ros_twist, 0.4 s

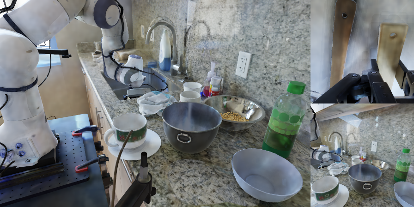R 486 431 33, -2 19 -98, -99 10 4, 26. Camera 160 -680 631, 35 82 -45, 92 -39 0

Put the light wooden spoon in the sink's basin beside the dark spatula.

twist: {linear: {x: 0.000, y: 0.002, z: -0.013}, angular: {x: 0.01, y: 0.00, z: 0.00}}
gripper: {position: 0.000}
